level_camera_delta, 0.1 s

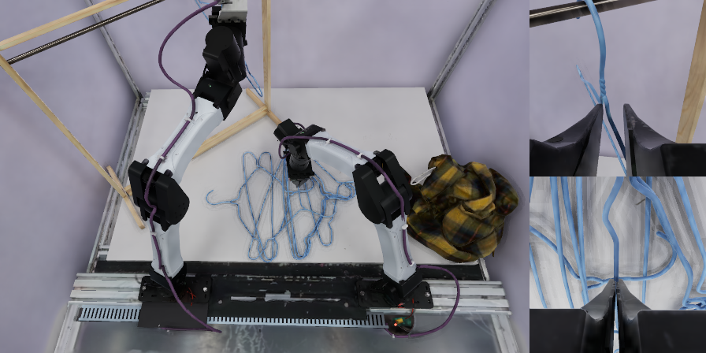R 77 922 495, -2 98 20, 100 0 9, 3. L -109 484 725, -10 -24 96, 99 11 13, 20. Camera 962, -3 87 49, 100 3 0

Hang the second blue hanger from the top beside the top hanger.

R500478502501501501497 L498484454505500503501
